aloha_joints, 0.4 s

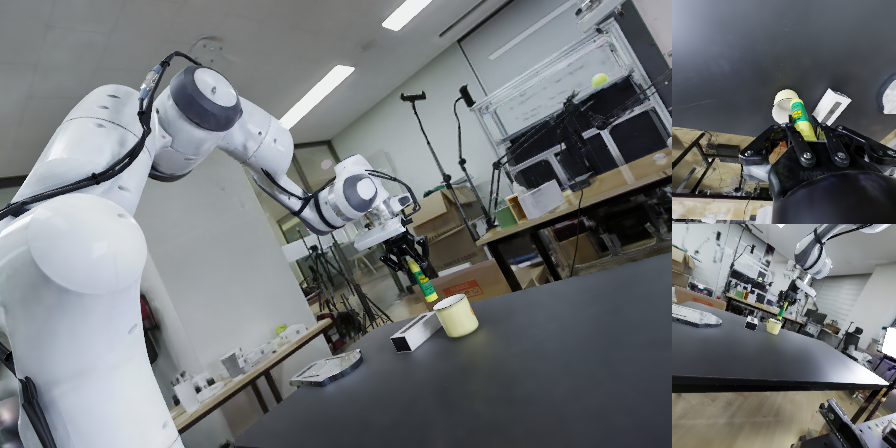R joints 15 40 -6 -91 8 145 -6, 747 130 188, 23 5 -97, -19 98 1, 30. Camera -72 -465 333, 72 69 7, 64 -63 -44
[0.263, 0.694, -0.107, -1.595, 0.137, 2.528, -0.100, 0.36]

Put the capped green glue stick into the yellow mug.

[0.255, 0.818, -0.123, -1.371, 0.127, 2.410, -0.068, 0.00]
